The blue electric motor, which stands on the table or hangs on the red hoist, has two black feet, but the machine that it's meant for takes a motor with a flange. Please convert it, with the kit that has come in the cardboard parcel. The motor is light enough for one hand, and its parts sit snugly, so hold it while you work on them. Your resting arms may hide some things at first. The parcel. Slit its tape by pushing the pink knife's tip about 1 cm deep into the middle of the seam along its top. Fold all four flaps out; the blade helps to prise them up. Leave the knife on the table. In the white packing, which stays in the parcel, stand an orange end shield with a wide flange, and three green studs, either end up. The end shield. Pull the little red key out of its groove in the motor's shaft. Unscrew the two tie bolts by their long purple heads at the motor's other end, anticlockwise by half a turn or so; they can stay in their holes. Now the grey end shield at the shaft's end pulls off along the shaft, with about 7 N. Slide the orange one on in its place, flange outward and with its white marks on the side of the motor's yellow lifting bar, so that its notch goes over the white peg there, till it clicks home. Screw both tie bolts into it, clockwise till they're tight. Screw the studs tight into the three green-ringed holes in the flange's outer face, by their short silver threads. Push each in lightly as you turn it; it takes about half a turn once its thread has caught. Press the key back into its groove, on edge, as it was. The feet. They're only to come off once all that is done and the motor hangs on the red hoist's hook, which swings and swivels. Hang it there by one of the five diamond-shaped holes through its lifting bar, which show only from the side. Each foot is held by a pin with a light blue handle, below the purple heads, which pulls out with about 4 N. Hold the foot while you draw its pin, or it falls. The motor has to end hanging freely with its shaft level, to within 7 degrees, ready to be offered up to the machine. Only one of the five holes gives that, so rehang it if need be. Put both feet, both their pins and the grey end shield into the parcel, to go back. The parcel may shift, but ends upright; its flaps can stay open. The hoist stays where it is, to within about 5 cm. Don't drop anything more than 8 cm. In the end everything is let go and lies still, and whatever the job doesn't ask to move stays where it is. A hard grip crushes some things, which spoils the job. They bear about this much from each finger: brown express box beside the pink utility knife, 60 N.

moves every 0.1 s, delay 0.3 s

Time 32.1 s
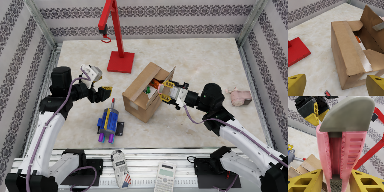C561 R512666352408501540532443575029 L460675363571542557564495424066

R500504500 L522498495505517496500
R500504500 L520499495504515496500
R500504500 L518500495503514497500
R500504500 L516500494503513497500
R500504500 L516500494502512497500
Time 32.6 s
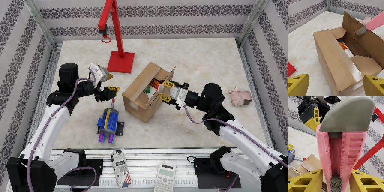C561 R512666352408502540532442575029 L468675363583535544547497412061

R500504500 L516500494502512497500
R500503500 L514500495501510497500
R500504500 L511500495501508498500
R499504500 L508500495501507498500
R500504500 L507500495500506499500
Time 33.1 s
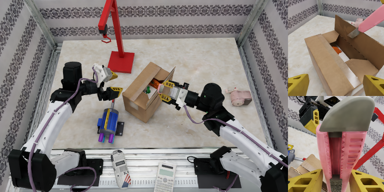C561 R512666352408502540532442575029 L472676363587532536539499408061

R500504500 L507501495499506499500
R500504500 L506501495499505499500
R499504500 L505500496499504499500
R500504500 L503499497
R500504500 L502499498
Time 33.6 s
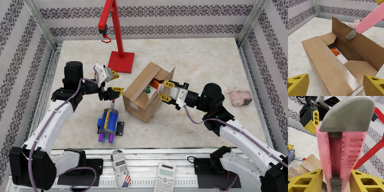C561 R512666352408502540532442575029 L473676363589531534535500406061

R499503500
R499503500
R499503500
R500503500
R500502500
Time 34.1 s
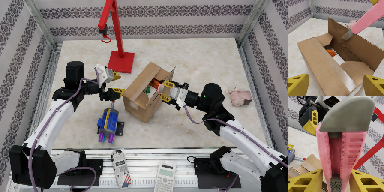C561 R512666352408502540532442575029 L475676362590530531532499405061

R499499500
R500497500
R500494500
R499491500
R499488500
R499485500
R500483500
R500481500
R500479500
